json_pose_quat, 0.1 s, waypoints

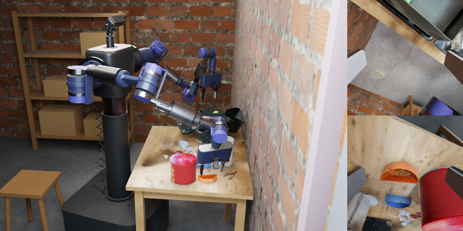R 622 -287 108, -16 31 -94, -83 -55 -4, 90. L 415 482 236, -6 0 -100, -66 -75 3, 90. Camera 934 -1680 909, -32 88 -34, 94 34 0
{"right": {"position": [0.622, -0.287, 0.108], "rotation": [0.101, -0.868, 0.463, 0.146], "gripper": 0.090}, "left": {"position": [0.415, 0.482, 0.236], "rotation": [0.008, 0.935, -0.354, -0.026], "gripper": 0.090}}

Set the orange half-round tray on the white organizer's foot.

{"right": {"position": [0.618, -0.257, 0.087], "rotation": [0.105, -0.856, 0.479, 0.165]}, "left": {"rotation": [0.009, 0.935, -0.354, -0.026]}}
